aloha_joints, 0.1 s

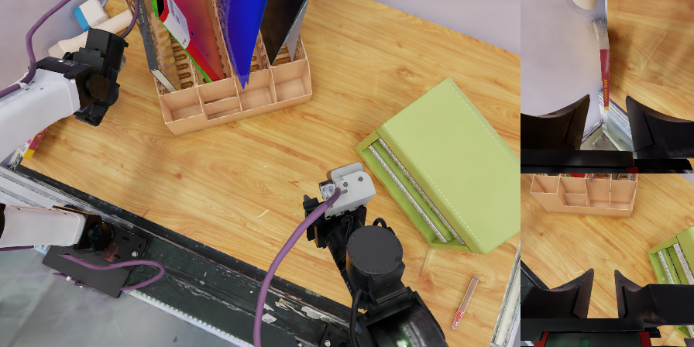R joints 46 62 45 -13 3 2, 244 -68 188, 63 58 -52, 68 -74 0, 37. L joints 11 91 48 -35 -45 17, 225 476 81, 2 72 -70, -1 -70 -72, 59. Camera 155 1 749, 15 6 -99, 40 -92 0
[0.184, 1.585, 0.846, -0.619, -0.778, 0.289, 0.65, 0.807, 1.086, 0.777, -0.235, 0.052, 0.033, 0.40]

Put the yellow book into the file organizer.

[0.187, 1.602, 0.847, -0.629, -0.816, 0.267, 0.66, 0.807, 1.086, 0.777, -0.235, 0.052, 0.033, 0.41]
